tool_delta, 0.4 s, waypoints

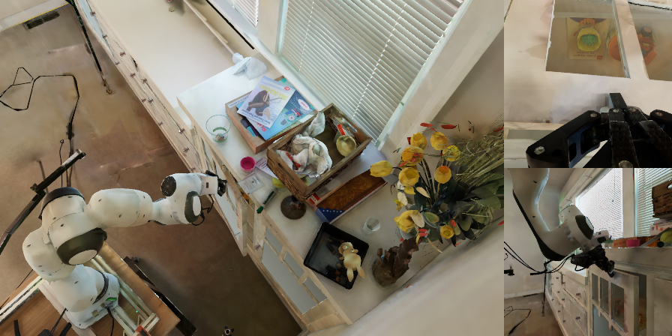R -113 1366 621, 49 78 40, -62 -2 79, 0. Camera 1245, 0 89 45, 100 0 0

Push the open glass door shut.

R479488522501498498501
